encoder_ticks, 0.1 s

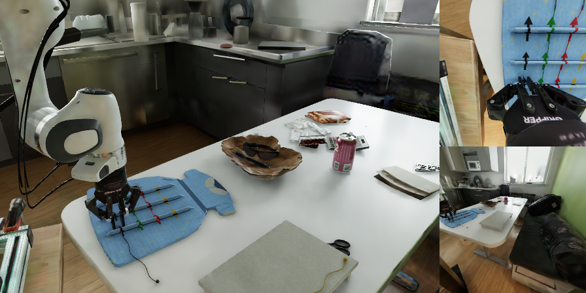R joints 46 17 -3 -160 13 178 112, 279 225 23, 0 -1 -100, 99 13 0, 20. Camera 277 -510 572, 32 84 -44, 93 -36 0
2574,2237,2010,228,2201,4070,3318,20

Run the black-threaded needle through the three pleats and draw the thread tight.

2555,2248,2026,231,2202,4079,3309,20
